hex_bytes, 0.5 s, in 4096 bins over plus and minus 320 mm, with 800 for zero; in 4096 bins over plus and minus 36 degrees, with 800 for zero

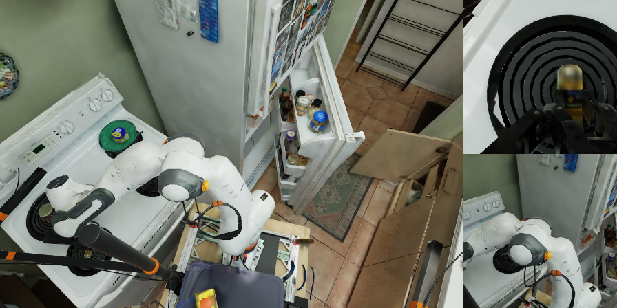R -571 1053 192, -2 90 -43, -100 1 6, 25. Camera 1138, 0 86 51, 100 0 0

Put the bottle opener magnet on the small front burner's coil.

8008017FE8008008006F9
